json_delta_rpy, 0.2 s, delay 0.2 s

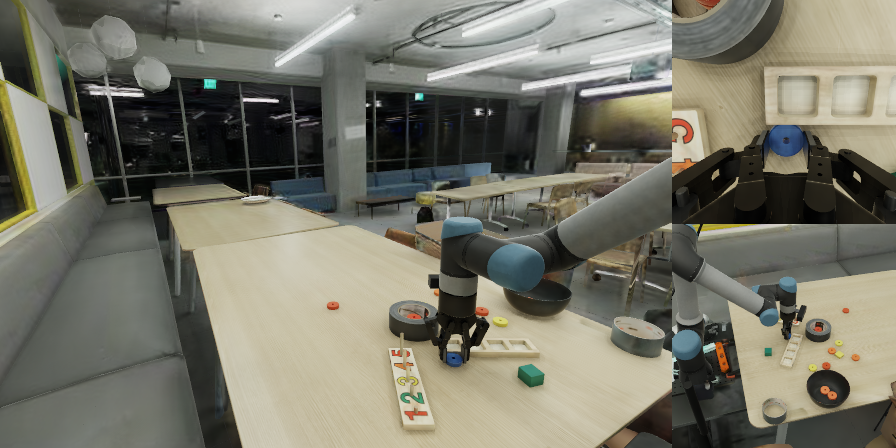R 460 -62 22, 0 0 -100, -76 -65 0, 34. Camera 195 563 477, 68 -69 -24, -72 -70 -3

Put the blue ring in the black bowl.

{"arm": {"position": {"x": 0.3, "y": 0.1, "z": 7.5}, "rotation": {"roll": 0.0, "pitch": 0.1, "yaw": 0.0}, "grip": 0.00}}
